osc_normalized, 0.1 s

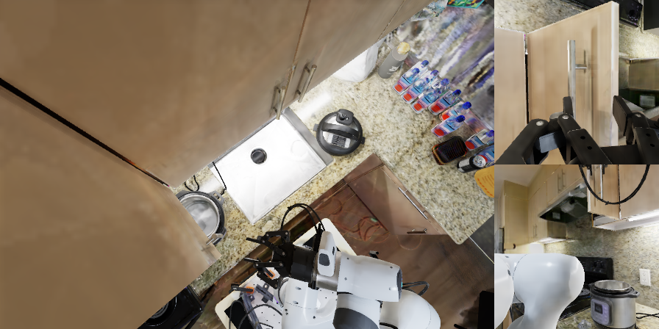R 270 9 869, 77 57 -29, -60 80 0, 41. Camera 300 -9 1690, 17 -14 -98, -64 -77 0

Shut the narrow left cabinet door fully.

[0.017, 0.003, -0.002, 0.000, 0.000, 0.000, -0.09]
